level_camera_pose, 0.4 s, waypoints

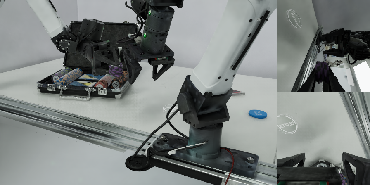R 15 198 708, -19 92 33, -86 0 -51, 70. L -66 193 782, 58 18 -79, 1 -98 -21, 25. Camera 318, 0 32 95, 100 -1 0
R504549427481592533414500449070 L483548446558518421501402479025

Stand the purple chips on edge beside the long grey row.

R519554425488592537407502464071 L470552452544542421505410456021
